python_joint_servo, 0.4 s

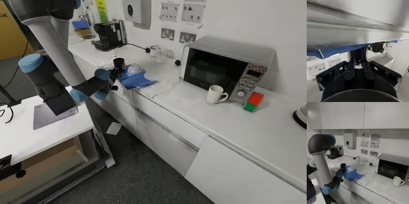R joints -255 -52 128 -57 -18 -18, 421 -152 54, 84 53 10, -53 85 0, 16. Camera -41 -941 509, 55 48 -68, 66 -75 0
arm.servo_j([-4.455, -0.905, 2.227, -0.989, -0.317, -0.311])
arm.gripper.move(0.016)

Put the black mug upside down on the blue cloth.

arm.servo_j([-4.454, -0.902, 2.225, -0.989, -0.318, -0.317])
arm.gripper.move(0.005)
